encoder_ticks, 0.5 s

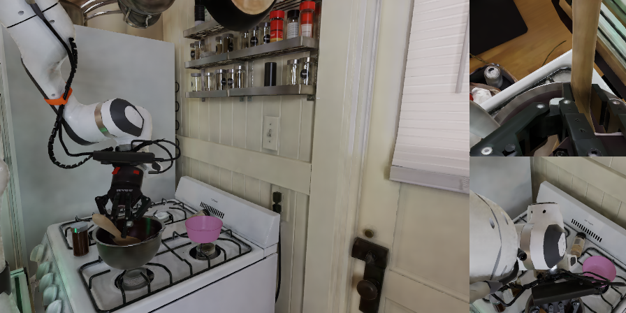R joints 19 -13 -2 -155 -23 108 -26, 264 -8 163, -36 -49 -79, -82 57 3, 21. Camera 77 -646 463, 64 75 -18, 76 -64 2
2268,1895,2026,283,1789,3276,1756,21

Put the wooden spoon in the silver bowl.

2269,1900,2025,272,1766,3307,1786,0
